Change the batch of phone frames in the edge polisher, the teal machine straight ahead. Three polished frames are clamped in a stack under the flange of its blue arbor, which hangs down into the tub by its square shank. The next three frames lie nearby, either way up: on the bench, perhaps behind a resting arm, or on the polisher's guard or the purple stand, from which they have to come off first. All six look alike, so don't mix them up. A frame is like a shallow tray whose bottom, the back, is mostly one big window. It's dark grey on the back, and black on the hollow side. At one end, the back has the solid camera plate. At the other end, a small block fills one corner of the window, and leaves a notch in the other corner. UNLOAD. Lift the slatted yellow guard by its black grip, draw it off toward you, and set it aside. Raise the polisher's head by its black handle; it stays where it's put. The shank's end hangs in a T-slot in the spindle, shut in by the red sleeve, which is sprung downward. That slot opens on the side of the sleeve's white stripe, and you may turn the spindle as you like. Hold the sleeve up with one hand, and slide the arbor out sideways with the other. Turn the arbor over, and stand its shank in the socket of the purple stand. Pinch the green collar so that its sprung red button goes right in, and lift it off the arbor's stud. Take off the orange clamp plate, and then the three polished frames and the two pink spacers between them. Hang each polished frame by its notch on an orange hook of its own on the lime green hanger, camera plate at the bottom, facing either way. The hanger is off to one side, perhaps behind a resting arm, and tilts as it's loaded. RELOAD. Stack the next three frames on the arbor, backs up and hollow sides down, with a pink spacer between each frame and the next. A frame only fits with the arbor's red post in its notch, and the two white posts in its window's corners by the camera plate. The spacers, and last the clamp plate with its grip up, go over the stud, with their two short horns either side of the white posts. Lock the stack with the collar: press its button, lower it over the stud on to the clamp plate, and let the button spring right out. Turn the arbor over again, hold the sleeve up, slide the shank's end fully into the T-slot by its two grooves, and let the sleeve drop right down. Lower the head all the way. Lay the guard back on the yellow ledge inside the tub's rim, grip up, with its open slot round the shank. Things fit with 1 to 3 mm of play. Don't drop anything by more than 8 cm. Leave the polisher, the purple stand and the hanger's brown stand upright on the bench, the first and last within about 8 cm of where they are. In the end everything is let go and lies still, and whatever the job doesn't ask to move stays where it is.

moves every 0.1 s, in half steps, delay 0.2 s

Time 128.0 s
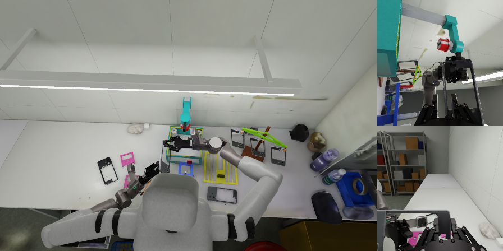C555 R472741387400502502503502600022e597722331 L465760369573467559463407494025e368737280

R531516483500500460490 L451526528523508531500
R531516483502500460490 L453526528523510531500
R531514485502500462490 L455522528523510531500
R531514485502500462490 L455522528523510531500
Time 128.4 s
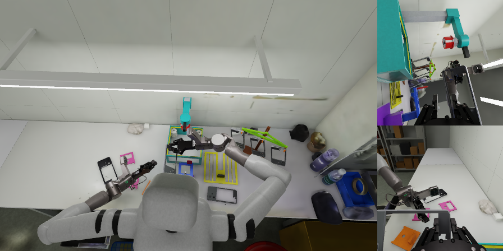C555 R478745384404527502503502600022e601715329 L458765372583474549480403483025e366734283

R531514483502500462490 L455520528523510529500
R529514483500498462490e502474502 L455520528523510529500
R529516483500498462490e496476506 L457520528521510529500
R527514483502500462490 L459520528521508529500
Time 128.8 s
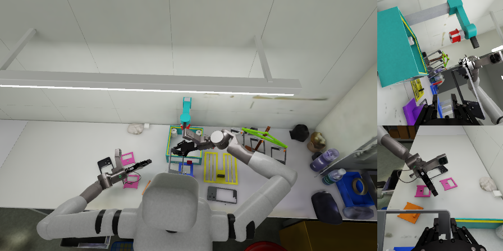C555 R485751380418557502503501600022e603707328 L449771377592488537501406466025e366733287

R527514481502498462490 L459520528523510531500
R527514481500498462490 L459518526523510531500
R529516483500498460490 L459516528521510529500
R520538489501498472490 L465516524519510525500
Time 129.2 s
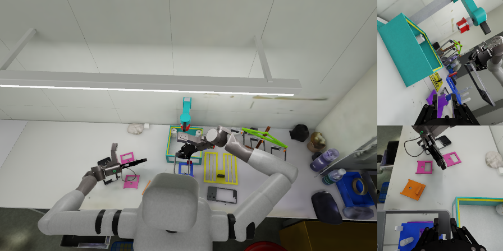C555 R492755376437577502504501600022e601701330 L442776381596504529518415450025e366733291

R508558494501498486490 L469512525517508521500
R508566494500500490490 L477510519515506517500
R502538492e496522504 L473514521517506521500
R500514496e498516502 L467520522519510527500
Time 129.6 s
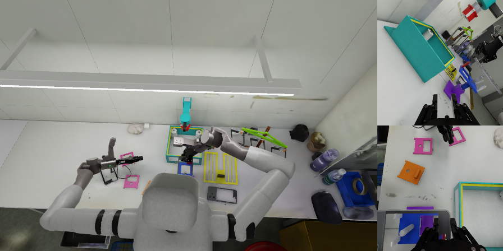C555 R495764375449586502504500600022e599699332 L436780385596517524528426439025e366732295

R498502496 L463518526521512529500
L463516530523512529500
L463518530521510527500
L461520528521510527500
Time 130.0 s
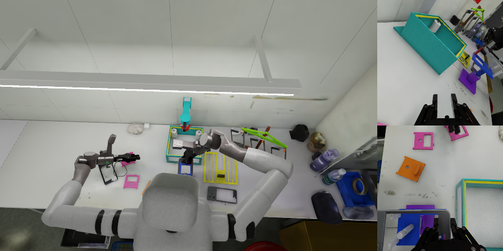C555 R495766374449586502503500600022e598701333 L429785389592534520537444426025e367732299

L461522528521512529500
L459522530521512529500
L457522530521512529500
L453524530519510529500
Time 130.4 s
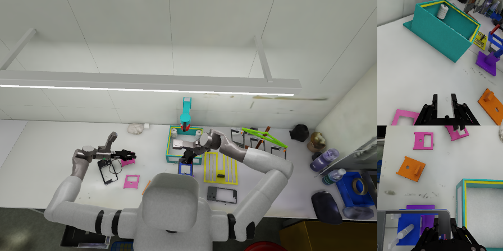C555 R495766374449586502503500600022e598701333 L422790394586548519540462417025e368732303

L453524530519510525500
L457524528517510523500
L467520522511508518500e503488520
L475514517509506512500e501486518
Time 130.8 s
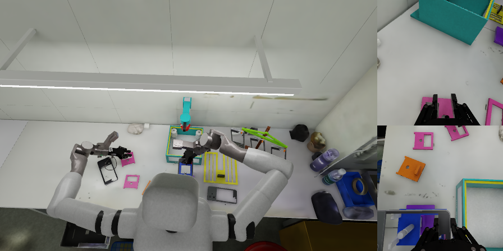C555 R495766374449586502503500600022e598701333 L413795399576562520538483409025e369731307

L473514513509504512500
L472512511506502510500
L480510509504502508500
L484508509502502506500
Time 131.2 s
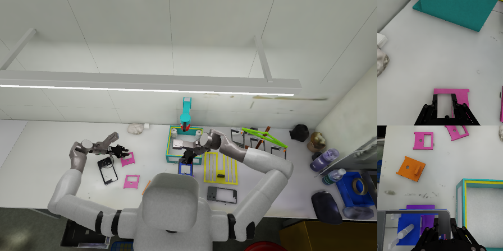C555 R495766374449586502503500600022e598701333 L408798403571567521535493407025e369730310

L486508509502502506500
L486508507504502506500
L488508507504502506500
L488506505e498486508
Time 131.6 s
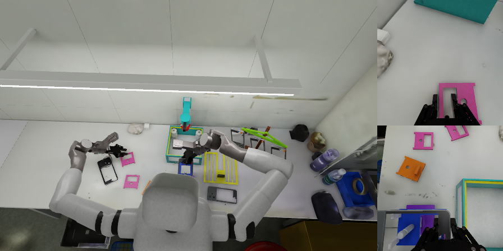C555 R495766374449586502503500600022e598701333 L405800405568570523533498406025e370730311

L492502502e498486508
L490502498
L492500500
L494500500
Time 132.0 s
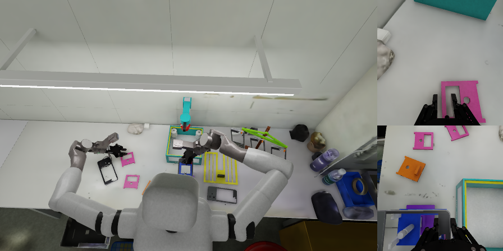C555 R495766374449586502503500600022e598701333 L404801405567571523533499406025e370729312

L494500500
L496500500
hold
hold
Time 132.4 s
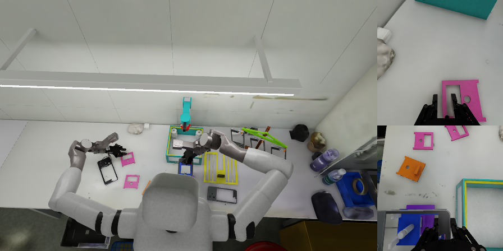C555 R495766374449586502503500600022e598702333 L403801405567571523533499406025e370729312

hold
R500502502502500502490 L500516500
R498502502 L502532500
L506536498
L504530496
R498506502 L502520498
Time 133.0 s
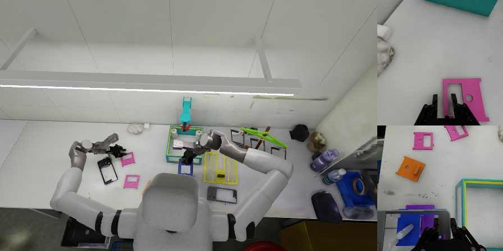C555 R495766375449586502503499600022e599702333 L403804405567571523533499406025e371730313

R498514502 L502516500
R500512498 L504510500500502500476
R500508496 L504506500500502500476
R500504496 L504502500500500500487e496488504
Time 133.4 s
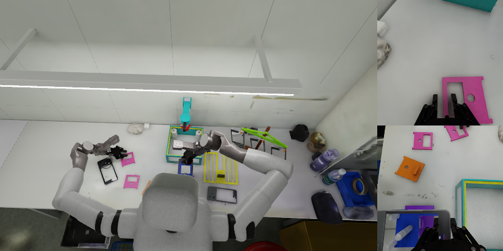C555 R495767375449586503503499600022e599702333 L403807405567571523533499406019e372731314

R502504496 L504502500500500500493e496486502
R502508496 L498502498500500502493
R500514498 L498502498500500502493
R500526500
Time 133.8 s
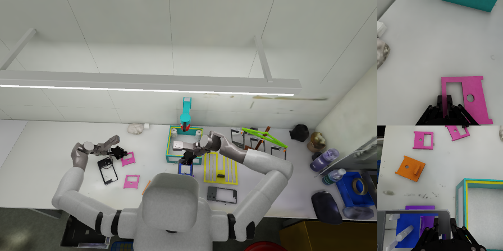C555 R495768374449586503503499600022e599703332 L404808405567571523533499406008e372730315

R500536500
R500528500
R500518498 L500490500
R500514500 L500480500
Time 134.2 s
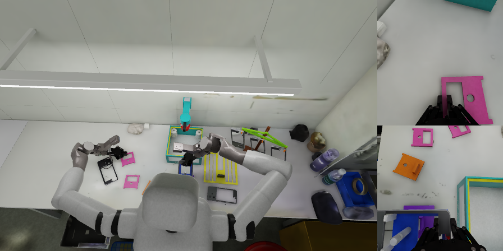C555 R495773374449586503503499600022e599705332 L404808405567571523533500406008e371730314

R500514500 L500474502
R500512502 L502476504
R500510502 L502478504
R500510500 L502478502e494480500
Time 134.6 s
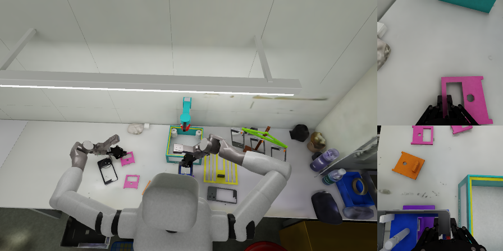C555 R495775374449586503503499600022e599706333 L403805405566572522533499406008e370728314

R500510500 L500478504e492480500
R500510500 L498482502
R500508500 L502486502
R500504500 L502492502
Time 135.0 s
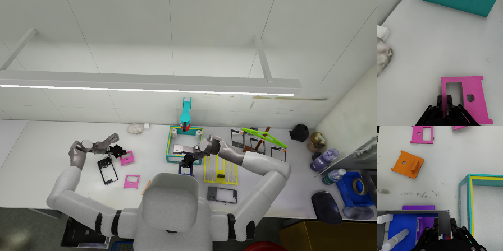C555 R495777374449586503503499600022e598706333 L403802405566571522533499406008e369726313

L500494502
L500496502
L500496502
L500496502
L500496502
hold
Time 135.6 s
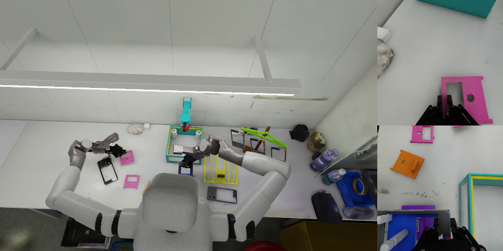C555 R495777374449586503503499600022e598707333 L403801405566571523533499406008e369725313

hold
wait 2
R500500500502500500514 L526488491500504500493
R500500500502500500506 L553476482500506498493
L567470477502508498493
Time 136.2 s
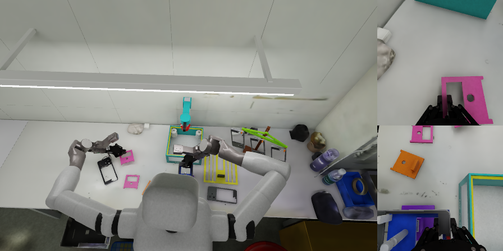C555 R495778374449586503503499600023e598707333 L404800405566571522533499405008e369725313

L543482482502506500493
R502498500500500500509 L543480482500506500493
R502498500500500500509 L553474480500506500493
R502498500500500500506 L565466477500508498493
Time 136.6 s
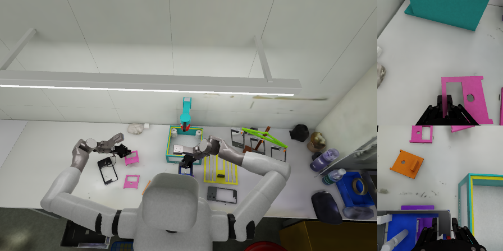C555 R495778374449586503503498600029e598707333 L414796401568571520529500404008e367722310

L543476486
R500474502 L541474486502506500493
R500448502 L551468482500506500493
R498432506 L563460479500508498493
